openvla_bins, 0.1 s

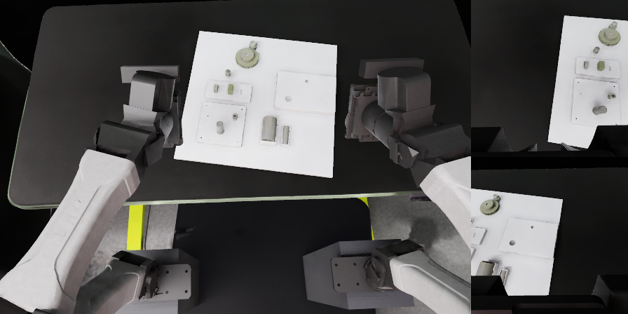R 246 -69 695, -3 -42 91, 100 -4 2, 34. L -143 -51 707, -4 -34 94, 100 -1 4, 30. Camera 786, 0 -35 -94

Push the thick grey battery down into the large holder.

128 128 128 128 128 128 118 128 128 128 127 128 128 104
